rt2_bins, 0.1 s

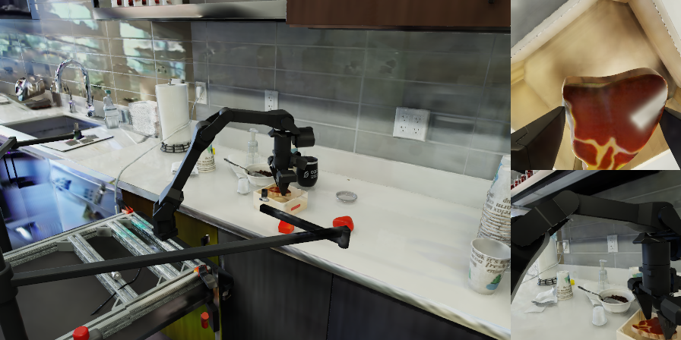R 345 -202 80, 0 0 -100, -55 -83 0, 62. Camera -508 -985 616, 63 68 -38, 73 -68 0

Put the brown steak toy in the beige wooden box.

0 128 128 125 128 128 128 87
